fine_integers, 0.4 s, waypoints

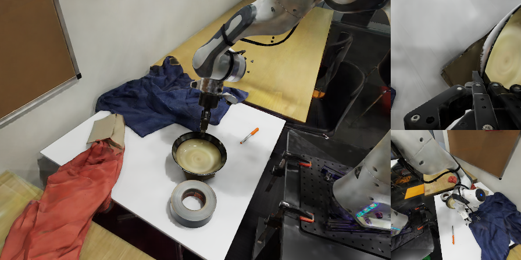R 522 -132 78, -5 50 -86, -16 85 50, 4. Camera 409 520 731, 15 -71 -69, -95 -29 9
52161,-13159,7752,2702,-30151,-8149,384

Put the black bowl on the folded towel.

53785,-13214,6727,2518,-29785,-8186,3
